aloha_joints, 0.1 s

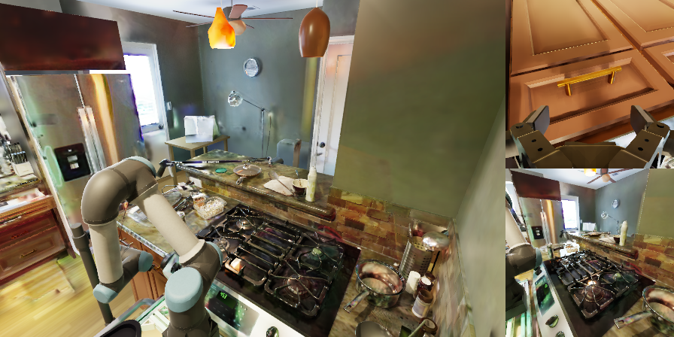R joints -250 -127 -135 -4 50 -65, 136 493 157, 59 26 -76, 0 95 33, 85. Camera -321 -493 1070, 75 53 -39, 57 -82 0
[-4.372, -2.210, -2.365, -0.075, 0.875, -1.142, 1.00]

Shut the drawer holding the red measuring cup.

done
